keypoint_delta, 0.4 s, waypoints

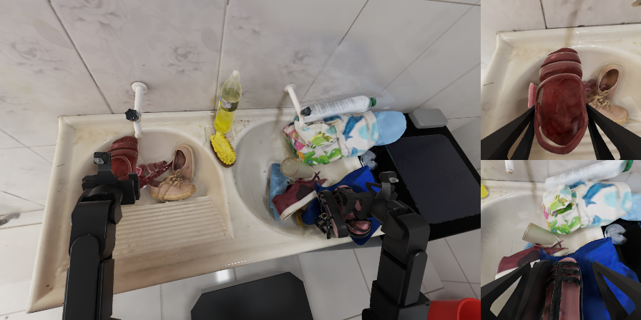R 446 547 200, -14 64 76, 98 -3 20, 99. L -224 586 208, -12 66 74, 99 4 13, 68. Camera 638, 16 89 43, 98 -18 0

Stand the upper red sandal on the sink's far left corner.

R498501500 L410490531432492501515492502
